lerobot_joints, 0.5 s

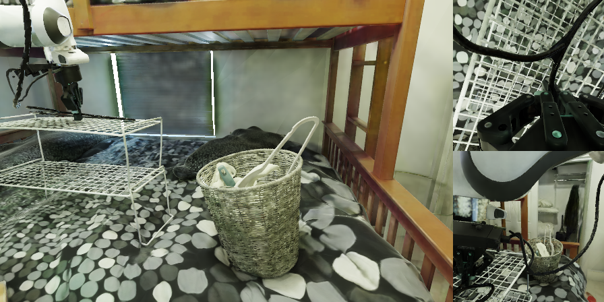R joints 24 11 34 -103 -8 120 87, 367 530 370, 7 12 -99, 46 88 14, 7. Camera 219 -467 524, 58 76 -30, 79 -61 -1
{"j1.pos": 24.1, "j2.pos": 10.8, "j3.pos": 33.6, "j4.pos": -102.8, "j5.pos": -8.2, "j6.pos": 120.0, "j7.pos": 87.4, "grip.pos": 8}

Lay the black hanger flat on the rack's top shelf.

{"j1.pos": 24.9, "j2.pos": 11.7, "j3.pos": 33.5, "j4.pos": -102.3, "j5.pos": -10.3, "j6.pos": 120.0, "j7.pos": 89.7, "grip.pos": 0}
